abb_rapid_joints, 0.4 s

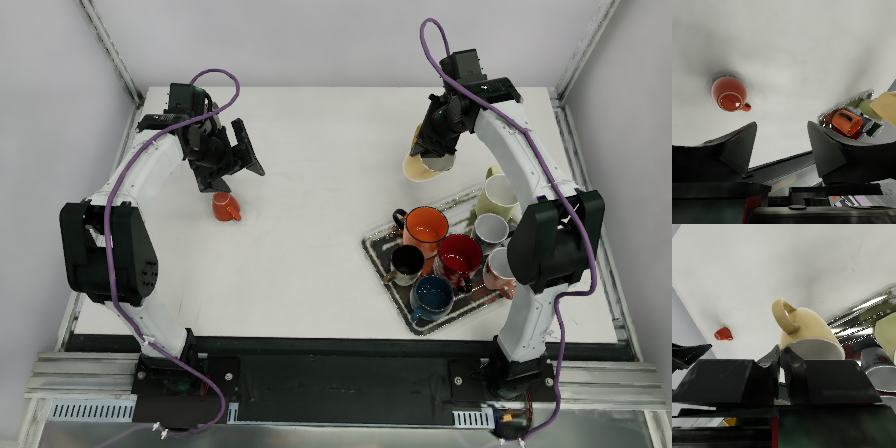R joints 15 107 104 -56 -8 36, 418 -146 187, 45 27 -85, -23 -89 -40, 7. L joints -4 98 81 -45 17 -28, 384 217 136, 39 -32 -86, 23 -87 43, 83. Camera -182 -6 940, 49 3 -87, 2 -100 -2
T_ROB_R: MoveAbsJ [14.7,107.3,103.5,-56.2,-8.4,36.3], vmax, fine, tool0;
T_ROB_R: g_MoveTo 6.7;
T_ROB_L: MoveAbsJ [-3.6,98.4,81.3,-44.5,17.3,-28.5], vmax, fine, tool0;
T_ROB_L: g_MoveTo 82.9;

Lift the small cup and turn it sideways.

T_ROB_R: MoveAbsJ [16.5,118.8,115.4,-74.8,4.0,33.1], vmax, fine, tool0;
T_ROB_R: g_MoveTo 0.0;
T_ROB_L: MoveAbsJ [-4.8,106.9,91.0,-60.8,-0.7,-24.1], vmax, fine, tool0;
T_ROB_L: g_MoveTo 81.6;
